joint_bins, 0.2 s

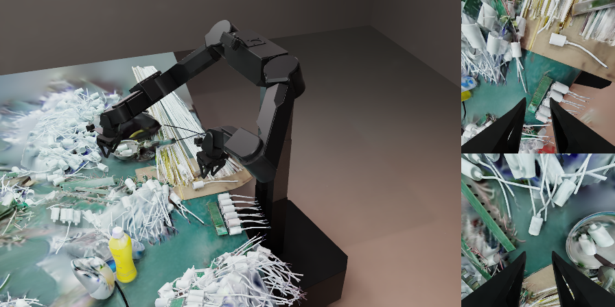R joints -47 28 52 -73 -76 -81 56, 627 -276 90, 15 -5 -99, -76 -65 -9, 42. L joints 70 -44 -113 131 47 17 -68, 378 133 155, 19 -10 -98, -97 -16 -18, 39. Torso joints 40. Base. Camera 997 1412 1217, -40 -72 -56, -87 49 0

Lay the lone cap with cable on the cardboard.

130 117 110 138 135 118 109 109 128 128 128 128 128 128 128 102 128 128 128 128
